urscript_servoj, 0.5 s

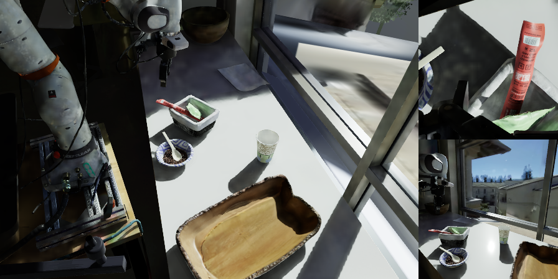R joints 1 -12 19 -145 10 126 41, 376 155 235, -15 3 -99, 46 89 -5, 88. Camera 104 -851 895, 30 65 -69, 90 -43 -1
servoj([0.0217, -0.2145, 0.3314, -2.5314, 0.1676, 2.2000, 0.7106])
rq_move(0)

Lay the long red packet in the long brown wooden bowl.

servoj([0.0549, -0.1734, 0.3560, -2.6069, 0.3154, 2.3292, 0.8312])
